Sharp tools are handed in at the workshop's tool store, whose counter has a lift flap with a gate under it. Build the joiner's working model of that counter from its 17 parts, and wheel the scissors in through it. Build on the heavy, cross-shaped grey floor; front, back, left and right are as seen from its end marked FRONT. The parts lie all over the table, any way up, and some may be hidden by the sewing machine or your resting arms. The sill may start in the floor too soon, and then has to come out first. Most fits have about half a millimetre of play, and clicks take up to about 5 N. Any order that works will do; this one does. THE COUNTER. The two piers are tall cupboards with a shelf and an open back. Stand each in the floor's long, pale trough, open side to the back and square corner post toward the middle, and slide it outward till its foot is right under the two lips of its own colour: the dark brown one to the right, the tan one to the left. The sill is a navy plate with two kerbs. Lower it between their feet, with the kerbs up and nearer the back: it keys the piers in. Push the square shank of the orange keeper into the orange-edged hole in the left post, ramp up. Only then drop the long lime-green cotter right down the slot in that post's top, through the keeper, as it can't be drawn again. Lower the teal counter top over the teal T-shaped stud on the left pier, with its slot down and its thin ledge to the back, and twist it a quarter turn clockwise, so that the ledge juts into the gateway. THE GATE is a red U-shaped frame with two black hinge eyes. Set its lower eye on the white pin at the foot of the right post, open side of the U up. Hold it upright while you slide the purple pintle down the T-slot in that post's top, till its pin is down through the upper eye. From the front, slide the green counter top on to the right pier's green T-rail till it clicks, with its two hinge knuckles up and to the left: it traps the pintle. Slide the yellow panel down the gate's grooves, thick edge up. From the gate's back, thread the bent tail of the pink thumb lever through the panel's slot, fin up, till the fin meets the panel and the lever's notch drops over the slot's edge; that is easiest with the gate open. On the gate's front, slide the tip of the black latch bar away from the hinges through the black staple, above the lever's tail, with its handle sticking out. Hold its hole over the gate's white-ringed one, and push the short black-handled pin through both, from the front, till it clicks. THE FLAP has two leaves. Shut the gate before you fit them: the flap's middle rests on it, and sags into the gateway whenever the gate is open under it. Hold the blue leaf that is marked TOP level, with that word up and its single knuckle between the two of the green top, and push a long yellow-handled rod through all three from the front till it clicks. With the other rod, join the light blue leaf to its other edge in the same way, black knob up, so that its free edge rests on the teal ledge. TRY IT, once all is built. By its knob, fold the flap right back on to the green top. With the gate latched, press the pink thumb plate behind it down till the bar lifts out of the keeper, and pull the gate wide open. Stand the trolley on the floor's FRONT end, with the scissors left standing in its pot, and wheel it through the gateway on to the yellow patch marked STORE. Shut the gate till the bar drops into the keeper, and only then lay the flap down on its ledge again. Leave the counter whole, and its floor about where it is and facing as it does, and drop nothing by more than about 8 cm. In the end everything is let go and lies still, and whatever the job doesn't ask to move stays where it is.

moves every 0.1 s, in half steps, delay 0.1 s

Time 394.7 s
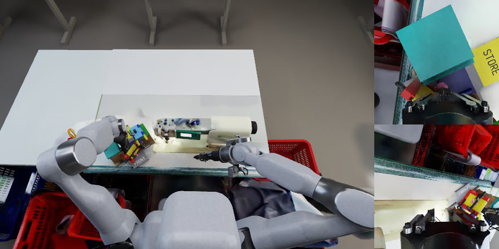C564 R509741322438576518423444469021e618643259 L415775344501600500484500599000e418628287

L536500459
L542500462
L547498470
L550498474
L554500483
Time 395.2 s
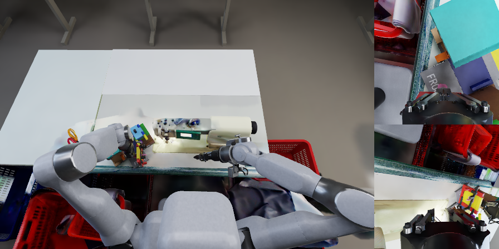C564 R509741322438576518423444469021e618643259 L424775334501600500483500599000e421625283

L555500489e502496496
L556498497e500500500
L560498503
L549500508
L537504507
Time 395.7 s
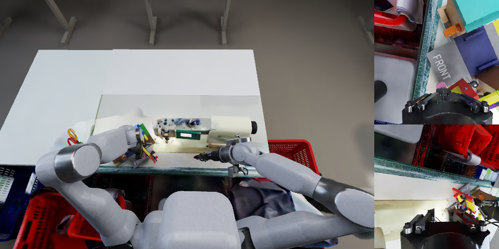C564 R509741322438576518423444469021e618643259 L437774333501600500483500599000e423624283

L518506502e491508507
L508504501e486506503
L504504500
L504504498
L502504498
